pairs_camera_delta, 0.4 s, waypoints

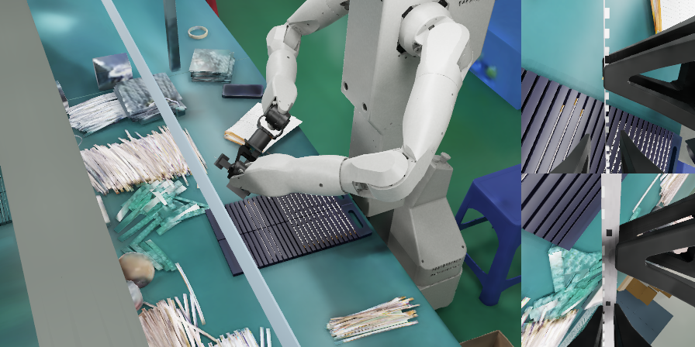R -76 -12 2077, -61 79 -6, -4 -11 -99, 8. L -41 27 2056, 6 11 99, 61 -79 5, 23. Camera 1556, 0 -73 -68

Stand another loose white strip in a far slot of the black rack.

R: position x=+0 y=+0 z=+0 grip=-6 | L: position x=-3 y=-2 z=+3 rotation rx=-0.1 ry=-0.4 rz=+0.4 grip=+1
